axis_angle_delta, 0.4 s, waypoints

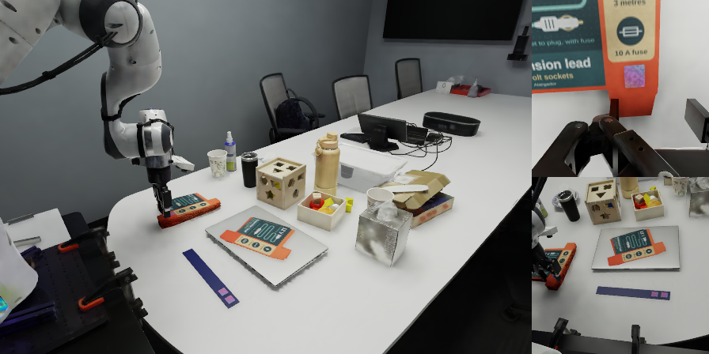R 428 261 60, -9 -11 -99, -12 -99 12, 64. Camera 123 -661 629, 57 69 -44, 77 -64 -2

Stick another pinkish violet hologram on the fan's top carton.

position: -0.8 -11.0 3.3; rotation: 0.06 -0.08 -1.00 29.2; gripper: 2.8
